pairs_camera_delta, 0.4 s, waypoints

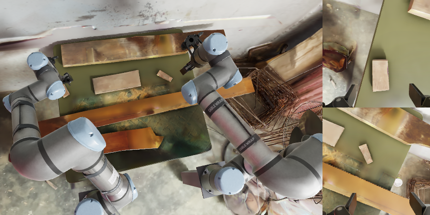R 142 -196 1080, -15 8 99, 79 -59 17, 88. L -531 -105 1207, -10 27 96, 87 -43 22, 88. Camera 1239, 10 -27 -96

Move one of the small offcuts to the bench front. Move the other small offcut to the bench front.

R: position x=-100 y=-8 z=+172 rotation rx=-6.9 ry=-0.7 rz=-19.0 | L: position x=+0 y=+0 z=+0
